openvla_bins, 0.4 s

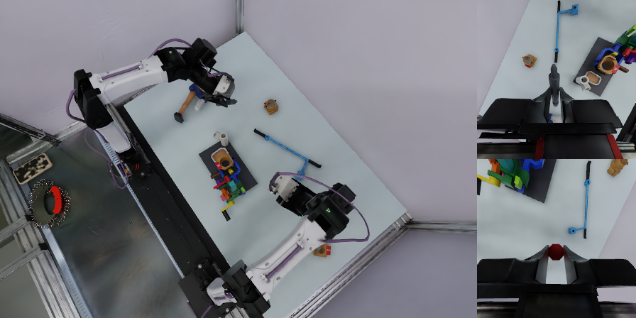R 179 118 750, -31 -25 92, 58 -82 -2, 31. L -41 -207 829, 73 44 52, -45 88 -12, 18. Camera 955, 0 -26 -97

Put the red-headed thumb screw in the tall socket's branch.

70 85 111 161 112 90 58 119 152 112 109 160 103 10
